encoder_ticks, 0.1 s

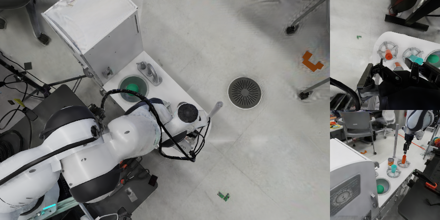R joints -20 52 3 -107 -11 159 -25, 572 -164 164, -2 -1 -100, -28 96 0, 78. Camera 391 -257 1376, 15 17 -97, 75 -66 0
1819,2644,2084,833,1925,3853,1766,78

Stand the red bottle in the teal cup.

1807,2685,2093,880,1921,3856,1741,78
